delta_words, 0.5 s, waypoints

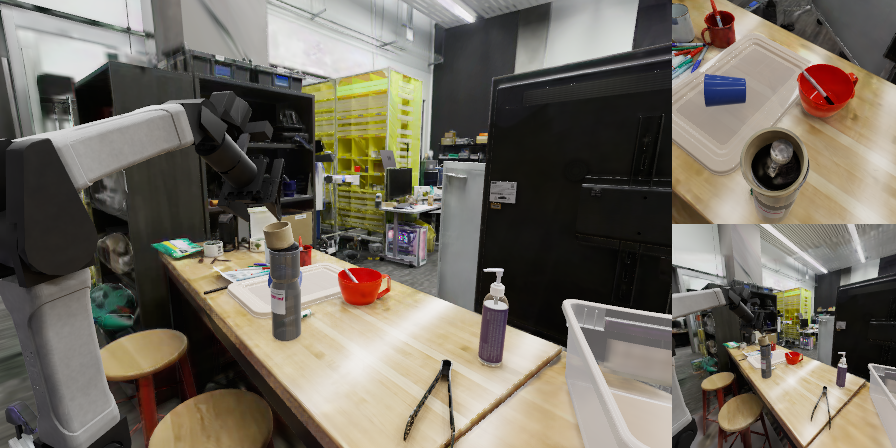R -153 127 688, 30 58 76, 95 -8 -31, 74. Camera 446, 0 20 98, 100 0 0

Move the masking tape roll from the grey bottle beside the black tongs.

R left 3 down 12 away 8 tipnear 3 ccw 1
